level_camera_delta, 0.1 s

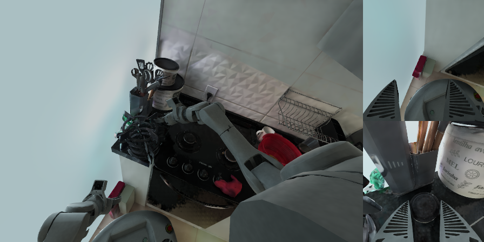R 6 623 625, -52 71 48, 68 0 73, 70. L -187 844 236, -2 90 43, 100 0 5, 119. Base. Head -26 48. Camera 662, 16 69 70, 98 -22 0

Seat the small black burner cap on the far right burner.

R503490499501500500478 L500500500500500500500
